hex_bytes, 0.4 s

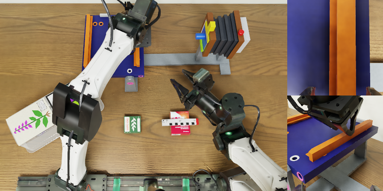R 115 678 294, -66 9 74, 74 0 67, 44. L -23 724 463, 0 87 49, 100 0 2, 33. Camera 890, 1 94 33, 100 -1 0

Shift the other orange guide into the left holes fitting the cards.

80080080080080080088F87F61D62981172E7F3898
